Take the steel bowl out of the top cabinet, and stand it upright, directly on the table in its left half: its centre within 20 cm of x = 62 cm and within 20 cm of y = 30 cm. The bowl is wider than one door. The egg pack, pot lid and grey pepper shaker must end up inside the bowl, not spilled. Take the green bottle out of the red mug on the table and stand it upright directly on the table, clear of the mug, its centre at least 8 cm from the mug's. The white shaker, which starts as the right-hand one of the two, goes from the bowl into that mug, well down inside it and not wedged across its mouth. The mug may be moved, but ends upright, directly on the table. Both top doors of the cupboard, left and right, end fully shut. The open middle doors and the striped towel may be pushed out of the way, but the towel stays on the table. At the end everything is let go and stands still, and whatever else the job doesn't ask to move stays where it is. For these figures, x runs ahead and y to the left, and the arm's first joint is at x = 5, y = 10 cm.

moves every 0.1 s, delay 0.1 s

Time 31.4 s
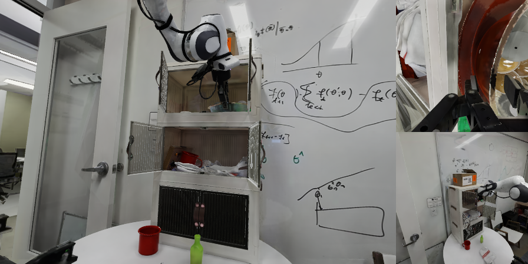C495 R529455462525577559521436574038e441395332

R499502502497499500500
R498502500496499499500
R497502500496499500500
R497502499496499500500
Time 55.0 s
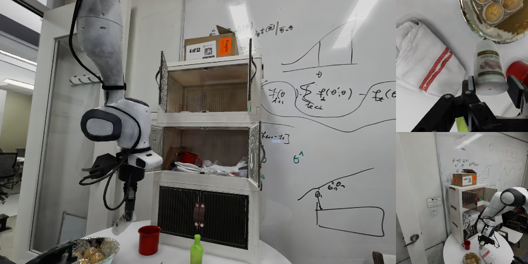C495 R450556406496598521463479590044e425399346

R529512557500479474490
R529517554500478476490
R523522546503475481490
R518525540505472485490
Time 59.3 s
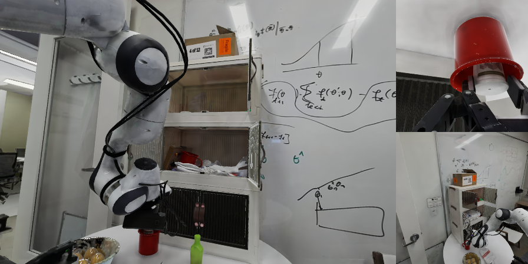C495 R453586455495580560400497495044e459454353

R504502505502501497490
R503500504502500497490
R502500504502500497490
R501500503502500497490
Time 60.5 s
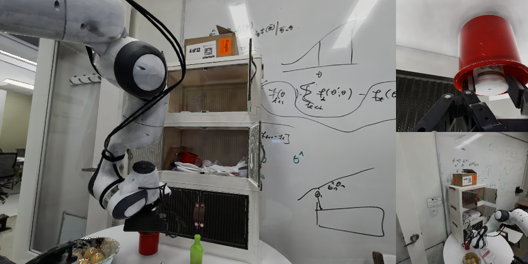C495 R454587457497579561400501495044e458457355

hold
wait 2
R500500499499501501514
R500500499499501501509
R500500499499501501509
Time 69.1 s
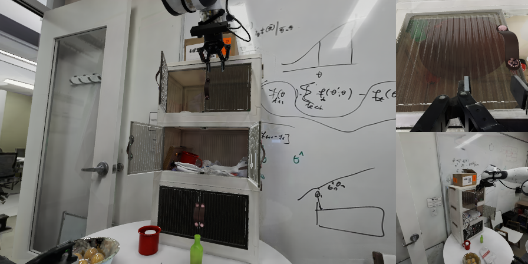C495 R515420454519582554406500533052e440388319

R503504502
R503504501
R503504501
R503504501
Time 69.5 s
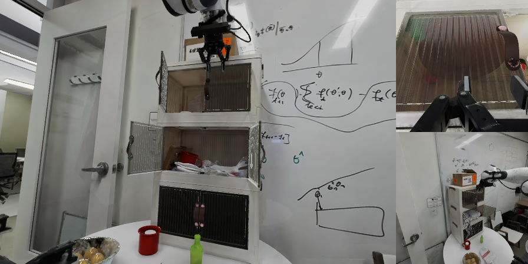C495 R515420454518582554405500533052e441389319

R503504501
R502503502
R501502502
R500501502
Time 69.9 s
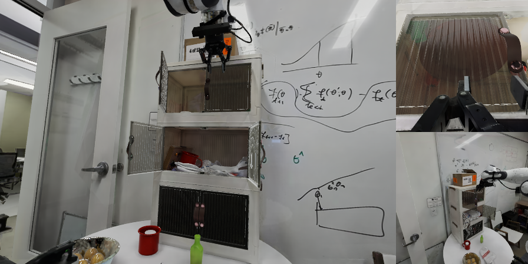C495 R516420454517583552405500532052e442390320

R500500502
R500500503
R500500503
R500500503
R500500503
R500500503
R500500503
R500500503
R497498498501499500535
R495496493501499500535
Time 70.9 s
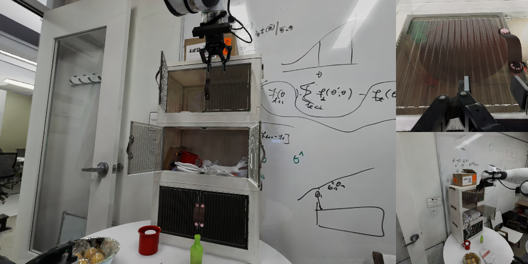C495 R516421454517584552405500532054e442390320

R483488488501499499532
R471481482500500499523
R471481480500500499513
R463481478
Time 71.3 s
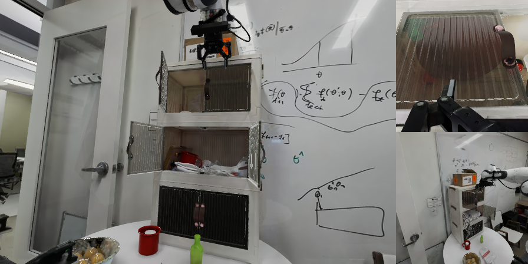C495 R514418454517583554405499531086e441389320

R458484478497502498500
R452485479496502498500
R462492480496503499500
R460493479496504500500
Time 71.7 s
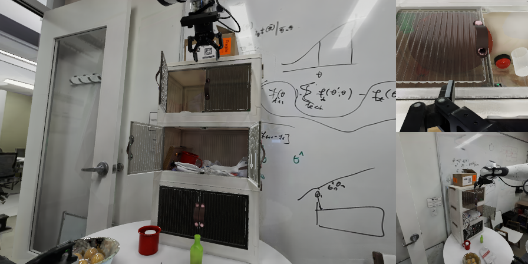C495 R504410454518582554405501530087e434385317

R458493479496504501500
R453491480496504501500
R462495481496504501500
R459498481496504501500
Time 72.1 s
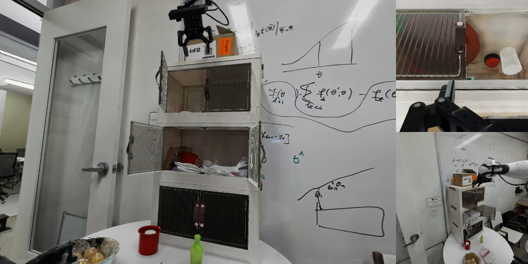C495 R493405453519582554405502531087e427382315

R456502481497504501500
R450504482498504502500
R460506482497504501500
R459508481498504501500
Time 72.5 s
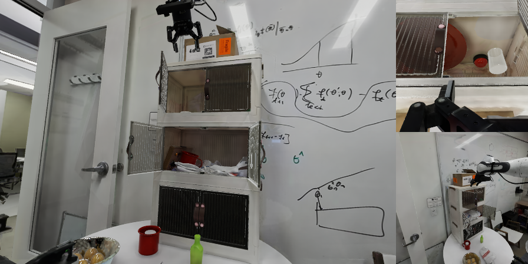C495 R482401452518583554405501531087e420379312

R457511481498504502500
R452512481499504503500
R462512481499504501500
R461512481499505501500
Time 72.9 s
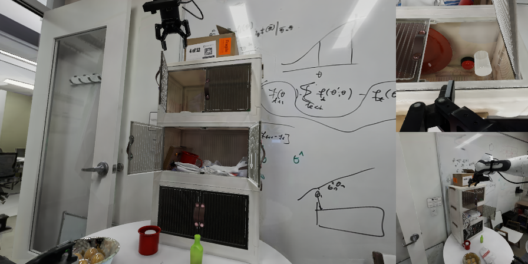C495 R469401451516583554405499530087e412378309

R460512481500505501500
R456512482501505501500
R467512483501505501500
R467514483501505500500
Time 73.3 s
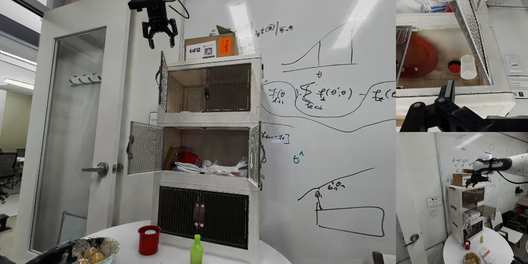C495 R456401450514583554404497529087e404377306

R466516483501505500500
R465518484501505501500
R472531484500505499500
R481543484500505498500
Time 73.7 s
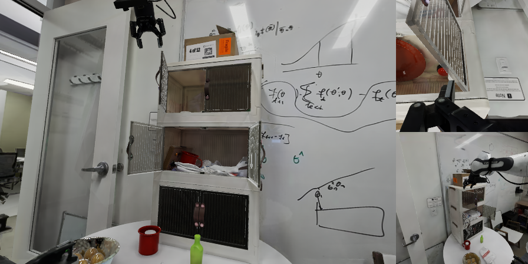C495 R444402449512583555404496528087e397377303

R492543485500505498500
R508547485499504498500
R521548485499504497500
R523540486499504497500
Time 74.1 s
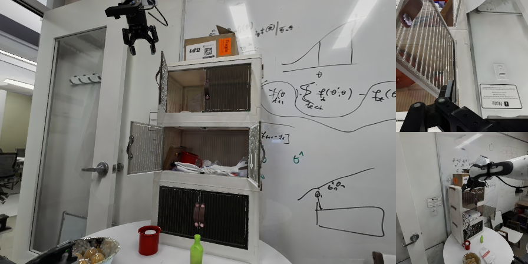C495 R439411448514583554404497529087e393377301

R534531486499503497500
R543521486499502498500
R548516487
R554513491
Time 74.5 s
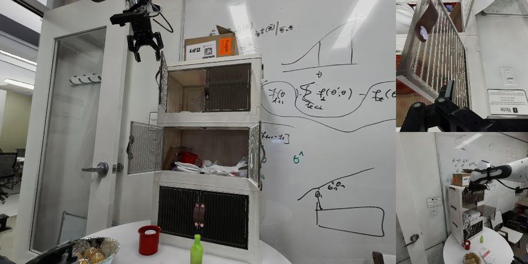C495 R446417446515583553405498530087e394377301

R555512495
R553509499
R553507506
R552505512
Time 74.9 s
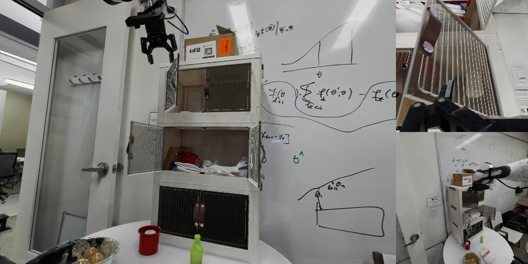C495 R461419446516583553405499531087e401377304

R550505516
R547504523
R542504526
R536503528
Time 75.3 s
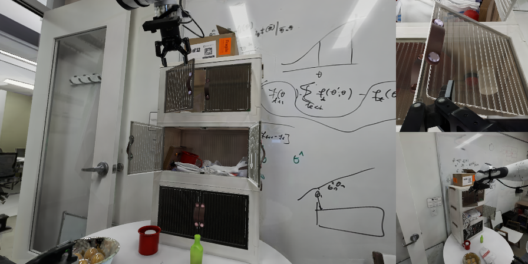C495 R474420451517583553405501530087e412378309

R524502521
R518501518
R513501515
R510500513
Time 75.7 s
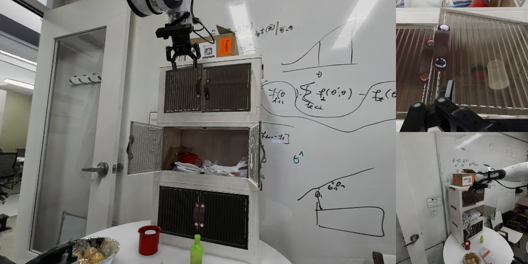C495 R483420458517583554405501530087e423381315

R507501511
R505501506
R504501504
R504501503
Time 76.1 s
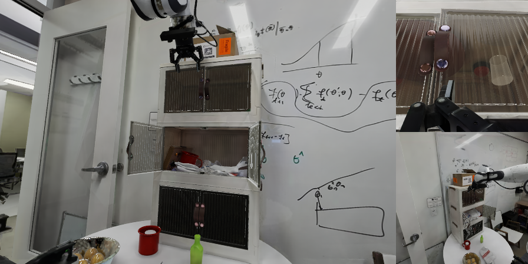C495 R486420463517582554404500530087e429383318

R503500503
R503501503
R502501501
R502500502
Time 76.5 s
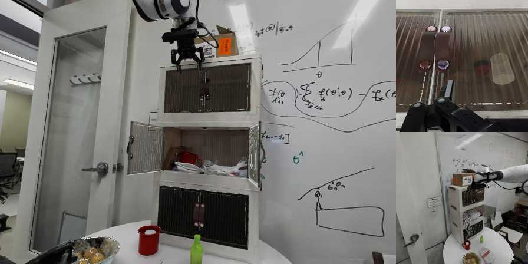C495 R487420465517583554405500530087e431385320

R502500502
R502500502
R502501502
R502501502
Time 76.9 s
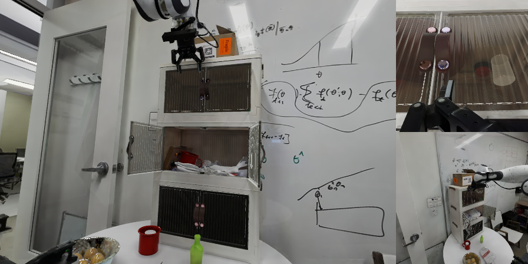C495 R487420465517584552405500530087e432385321

R502501502
R502501502
R502501502
R502501502
R502501502
R502501502
R502501502
R502501502
R502501502
R503499496502501500500
R503498490
R503494474503501499500
R503491458504501498500
R503489441505501497500
R500490428503502496500
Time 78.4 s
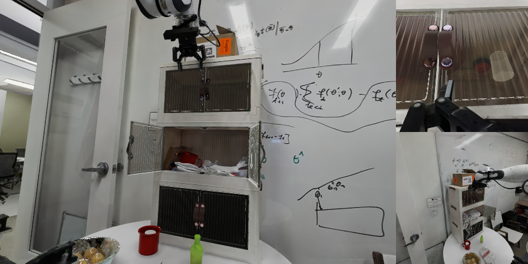C495 R488419464515582555405497530087e431384319

R497494423502503495500
R498497421501503494500
R499502431501504494500
R501506441501504495500
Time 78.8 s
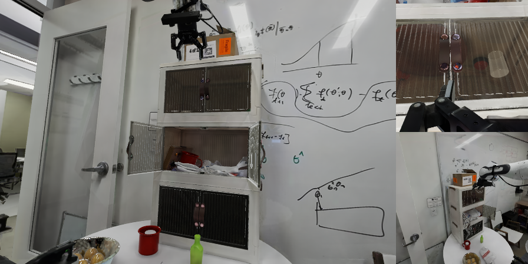C495 R488412447514579560404496527087e416378309

R501509457500504496500
R502511470500504497500
R502512478500504497500
R503511483500503498500
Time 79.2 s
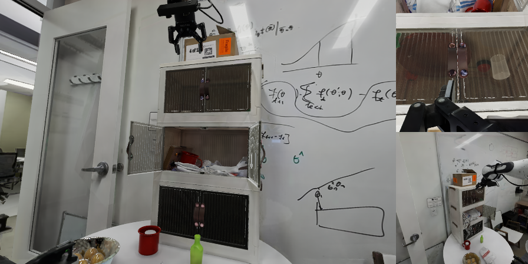C495 R487411439516578560404498529087e407376304

R503510484500503498500
R503509484500503498500
R502509485499503499500
R500509488
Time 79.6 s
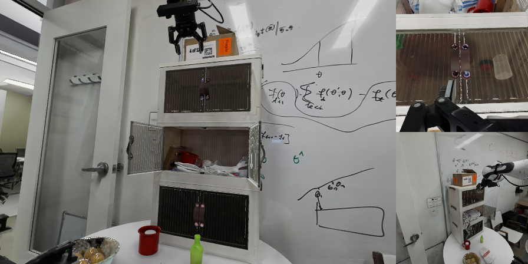C495 R488412437518577561405499530087e405376304

R499508492
R499506497
R499503501
R500501503
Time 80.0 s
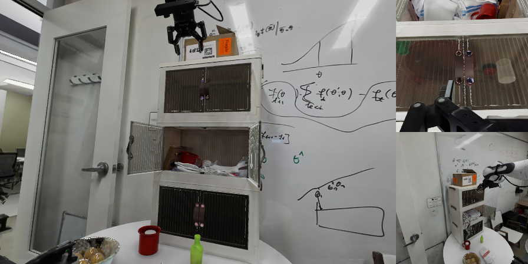C495 R488413434520578559405500532087e402376303

R500500504
R501499503
R501499503
R501499503
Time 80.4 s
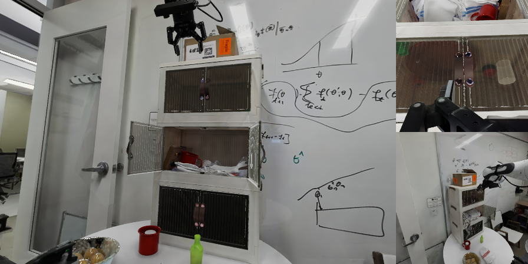C495 R488414434520578559405500532087e402376303

R501499503
R501499503
R501499503
R501499503
R501498503
R501498502
R500498501
hold
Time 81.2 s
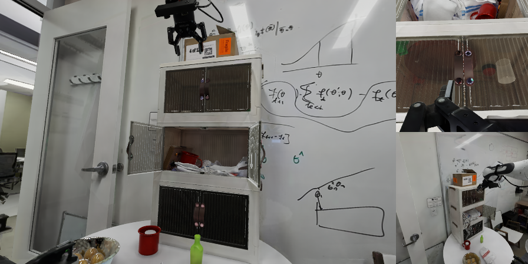C495 R488414435519578560405500532087e402376303

hold
hold
hold
hold
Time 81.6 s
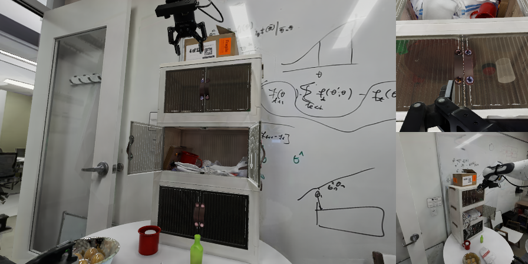C495 R488413435519578560405499531087e403376303

hold
hold
hold
hold
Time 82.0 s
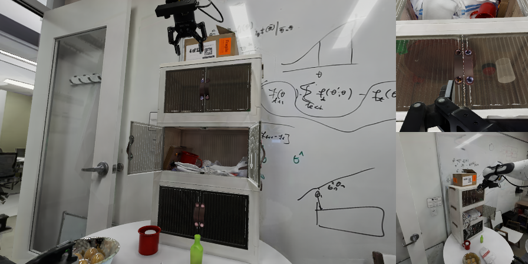C495 R488413435519578560405499531087e403376303

hold
hold
hold
hold
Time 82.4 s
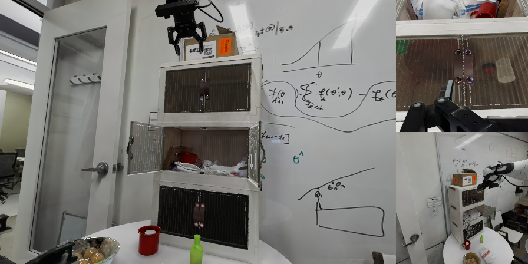C495 R488413435519578560405499531087e403376303

done
